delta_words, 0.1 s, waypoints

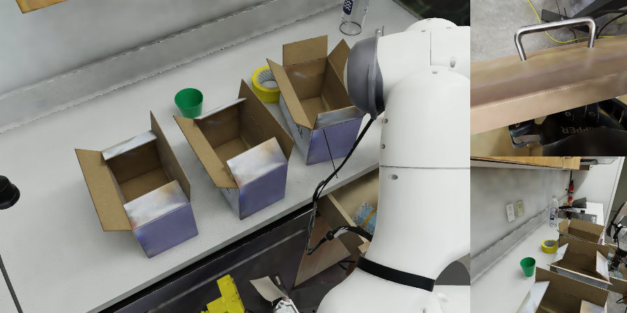R 415 1005 558, -20 97 11, -93 -16 -34, 79. Camera 1060, -3 81 59, 100 4 0

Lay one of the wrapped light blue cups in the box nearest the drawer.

R right 3 up 1 away 1 tipaway 1 ccw 1 tipright 1 close 53
